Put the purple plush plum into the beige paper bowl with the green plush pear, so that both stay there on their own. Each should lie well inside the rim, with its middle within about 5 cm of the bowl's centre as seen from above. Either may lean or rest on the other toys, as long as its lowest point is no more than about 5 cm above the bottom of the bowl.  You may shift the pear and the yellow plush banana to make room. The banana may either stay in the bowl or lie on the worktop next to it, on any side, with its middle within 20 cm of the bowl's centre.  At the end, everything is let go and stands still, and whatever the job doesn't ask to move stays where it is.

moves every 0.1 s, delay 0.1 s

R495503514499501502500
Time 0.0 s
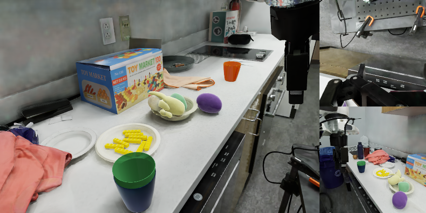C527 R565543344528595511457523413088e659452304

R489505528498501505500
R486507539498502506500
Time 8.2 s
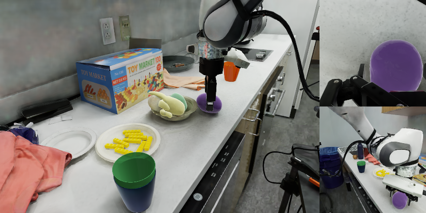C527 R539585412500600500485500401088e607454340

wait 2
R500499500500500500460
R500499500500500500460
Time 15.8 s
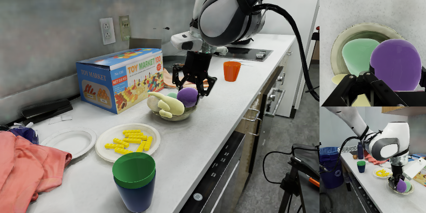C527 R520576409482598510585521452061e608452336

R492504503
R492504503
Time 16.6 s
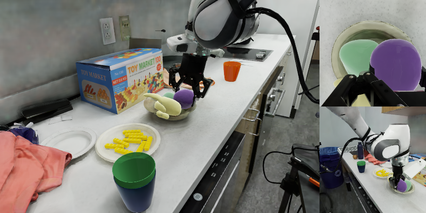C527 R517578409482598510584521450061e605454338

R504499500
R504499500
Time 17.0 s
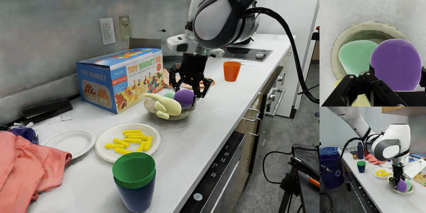C527 R518578409482598510584520450061e605454338

R502498499
R502498499
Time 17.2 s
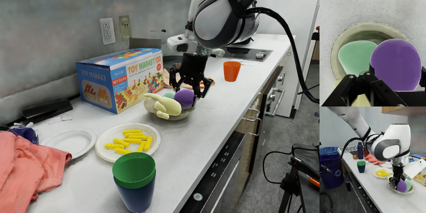C527 R518578409482598510584520450061e605454338

R501498499
R501498499
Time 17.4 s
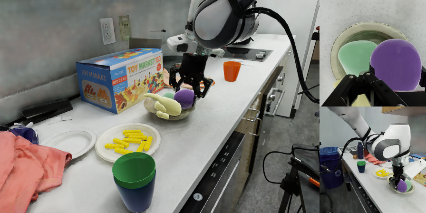C527 R518578409483598510584520450061e605454338

R501498499
R501499499
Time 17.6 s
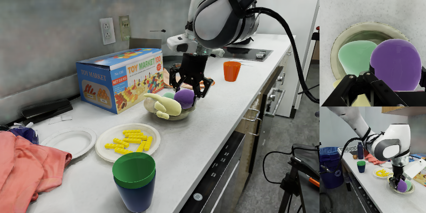C527 R518578409483598510584520450061e606454338

hold
hold
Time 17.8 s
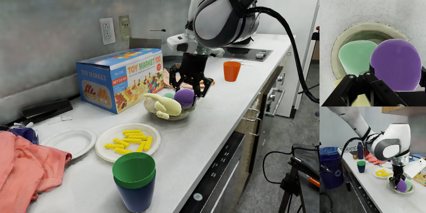C527 R518577409483598510584520450061e606453338

hold
hold
R501500499500500500518
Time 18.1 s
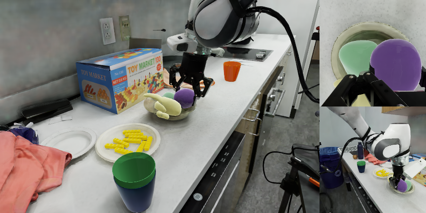C527 R518577409482598510584520450061e606453338

R501500499500500500518
R501500499500500500518
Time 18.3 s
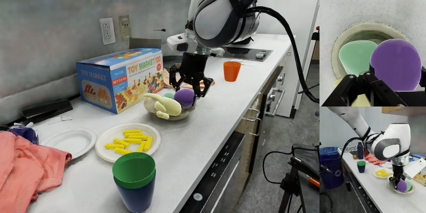C527 R518577409483598510584520450067e606453338

R501500499500500500512
hold
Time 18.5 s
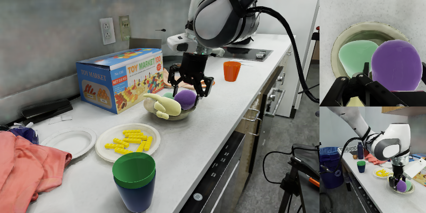C527 R518577409483598510584520450079e606453338

hold
hold
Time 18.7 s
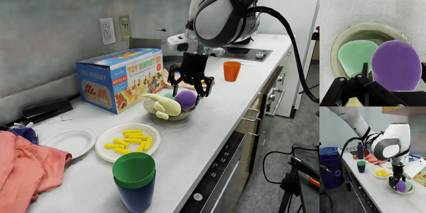C527 R518577409483598510584520450079e606453338

hold
hold
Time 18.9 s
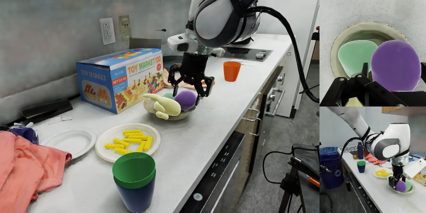C527 R518577409483598510584520450079e606453338

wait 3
R500486501
R500472501
R500456500
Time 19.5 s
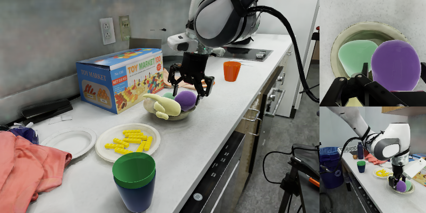C527 R518576409483598510585520451079e607453337

R499445501
R499438501500500501509
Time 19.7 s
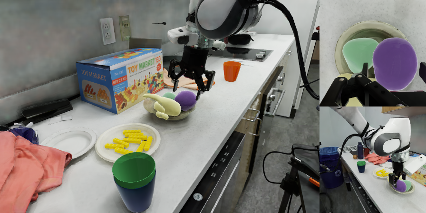C527 R518568409483598510585520451079e611451335

R499436502500500501509
R499455502500500500507
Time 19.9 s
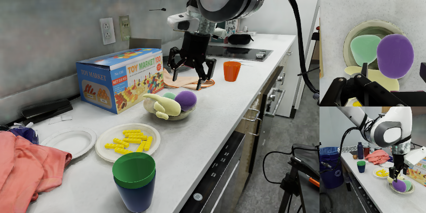C527 R518559409482598510585521451088e615450332

R499475502
R498493502
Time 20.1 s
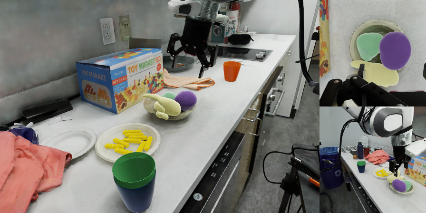C527 R519552409481598511584522451088e618449330

R497502503
R496504504
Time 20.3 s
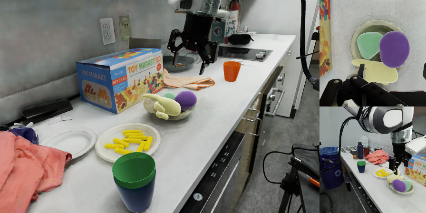C527 R519551408482598511584521451088e618449330

R496504504
R495504504
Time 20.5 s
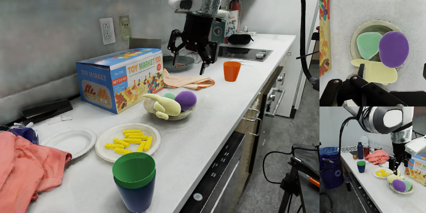C527 R519552408482598511585521451088e618449330

R495503504
R496501504
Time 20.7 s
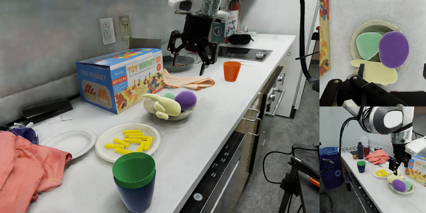C527 R519552409482598510585521451088e617449331

R497500502
R498499501
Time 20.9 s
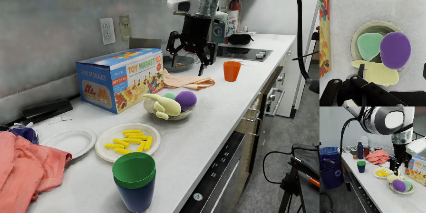C527 R518553409482598511585521451088e617449331

hold
hold
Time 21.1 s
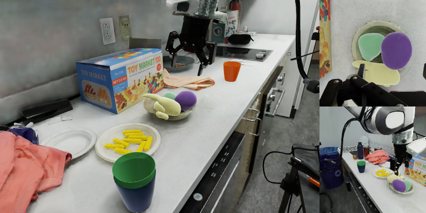C527 R518553410482598511585520451088e616449331

hold
hold
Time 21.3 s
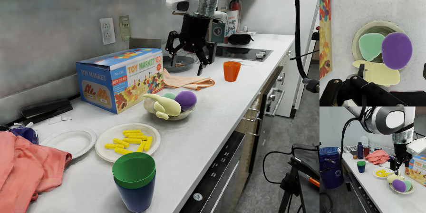C527 R518552410482598511585520451088e616449331

hold
hold
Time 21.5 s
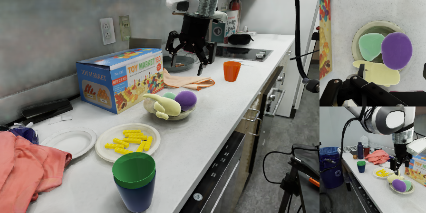C527 R518552410482598511585520451088e616449331

hold
hold
